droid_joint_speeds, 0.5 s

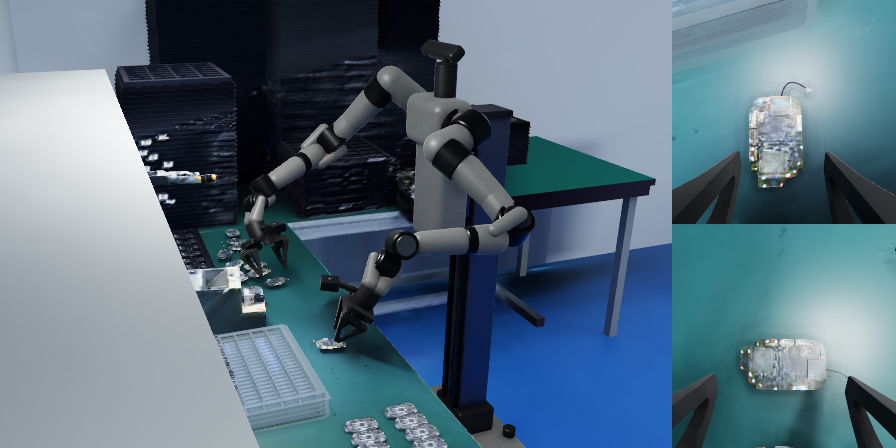R joints -35 27 -44 -75 -9 -4 -74, 469 -48 47, -20 53 -82, 93 36 0, 82. L joints 22 56 21 -125 37 55 -22, 426 345 42, 53 -20 -82, -34 -94 2, 53. Camera 950 1680 829, -34 -88 -34, -93 36 0

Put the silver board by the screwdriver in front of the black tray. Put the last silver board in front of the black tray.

[0.05, -0.08, -0.01, 0.07, -0.07, -0.02, 0.05, 0.07, -0.11, -0.06, -0.18, 0.14, -0.09, -0.08, 0.02, 0.40]
